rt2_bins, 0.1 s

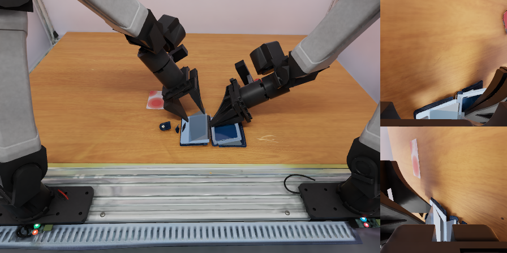R 206 -49 24, 4 83 -55, -4 -55 -83, 0. L 235 1 29, -2 -57 -82, -2 -82 57, 47. Camera -196 31 425, 70 -3 -71, -3 -100 2

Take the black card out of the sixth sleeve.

0 128 128 128 130 127 128 255 128 129 129 125 128 129 110
